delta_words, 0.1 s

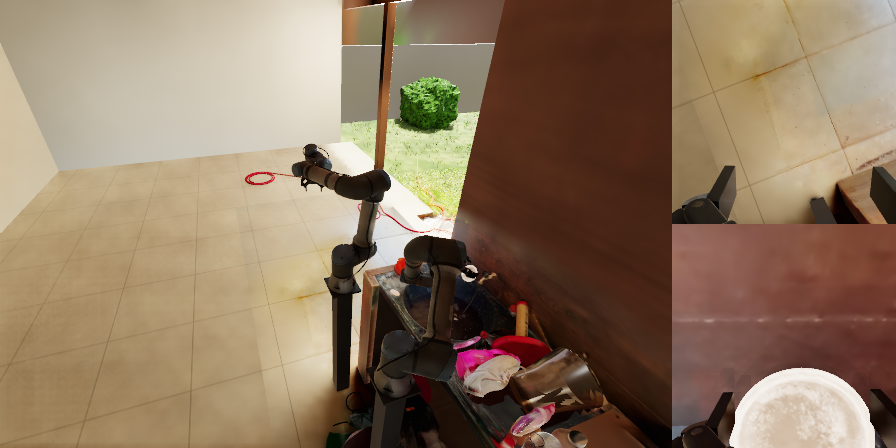R 759 1154 1443, 85 43 31, 35 0 -94, 87. L -138 865 1862, 0 96 27, 100 1 -5, 88. Camera 1208, 0 51 86, 100 0 0

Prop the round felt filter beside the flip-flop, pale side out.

R left 14 up 13 near 5 tipaway 0 open 1 L right 0 tipaway 0
